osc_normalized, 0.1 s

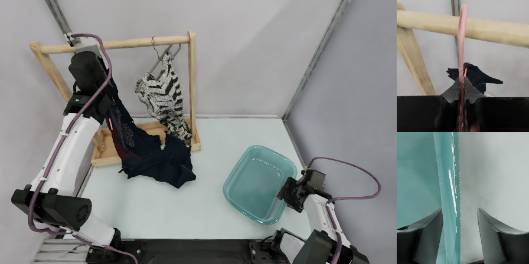R 191 -383 50, 46 -10 -88, -57 -80 -20, 49. L 459 363 521, 83 54 10, 55 -84 -1, 4. Camera -111 -7 825, 67 0 -74, 1 -100 0

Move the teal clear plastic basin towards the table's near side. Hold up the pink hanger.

[-0.022, 0.011, 0.037, 0.004, -0.002, 0.010, -0.19, 0.000, 0.000, 0.000, 0.000, 0.000, 0.000, 1.00]
